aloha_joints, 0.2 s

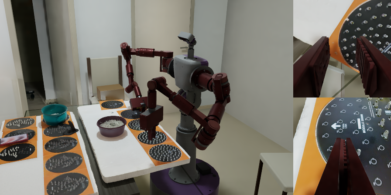R joints 1 52 -34 -114 125 12 -56, 304 -79 28, -1 79 -61, 100 1 0, 0. L joints 16 47 -35 -104 -84 116 -3, 442 404 132, 0 0 -100, -81 -58 0, 24. Camera 912 1606 832, -32 -88 -34, -94 34 0
[0.275, 0.826, -0.609, -1.823, -1.471, 2.020, -0.044, 0.26, 0.012, 0.900, -0.596, -1.991, 2.187, 0.201, -0.983, 0.00]

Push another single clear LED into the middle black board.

[0.275, 0.826, -0.609, -1.823, -1.471, 2.020, -0.044, 0.26, 0.007, 0.904, -0.599, -1.988, 2.185, 0.195, -0.982, 0.00]
